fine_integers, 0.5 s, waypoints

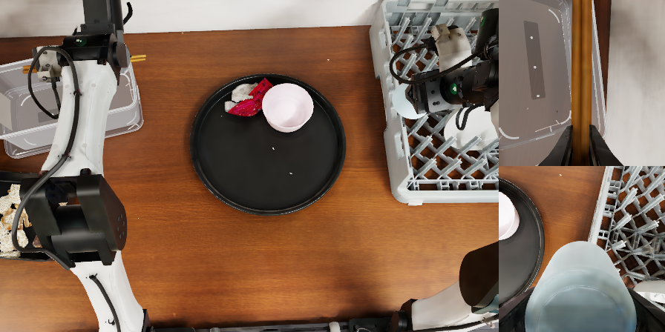R 418 -298 240, 47 10 -88, 19 -98 -1, 64. L 528 345 207, 46 53 -72, 82 7 57, 13. Camera 28 47 893, 37 -2 -93, -5 -100 0
41825,-29781,24037,-29752,-2817,-7655,6418,52819,34524,20678,17671,22695,11698,1328

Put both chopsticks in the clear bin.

41866,-29822,23995,-29773,-2846,-7701,5890,54925,42555,14854,17239,23496,11598,840
